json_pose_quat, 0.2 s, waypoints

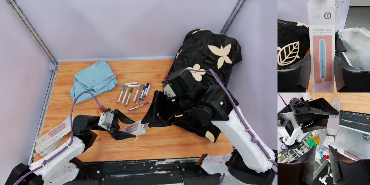R 142 -20 374, 8 68 -72, -13 -71 -69, 28. L 143 29 273, -16 -98 14, -99 16 2, 48. Camera -34 21 902, 49 -2 -87, -2 -100 1
{"right": {"position": [0.142, -0.020, 0.374], "rotation": [0.371, -0.925, 0.078, -0.014], "gripper": 0.028}, "left": {"position": [0.143, 0.029, 0.273], "rotation": [0.582, 0.430, -0.493, 0.483], "gripper": 0.048}}

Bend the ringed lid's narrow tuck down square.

{"right": {"position": [0.144, -0.017, 0.371], "rotation": [0.371, -0.926, 0.073, -0.015], "gripper": 0.000}, "left": {"position": [0.143, 0.030, 0.274], "rotation": [0.581, 0.429, -0.493, 0.484], "gripper": 0.037}}
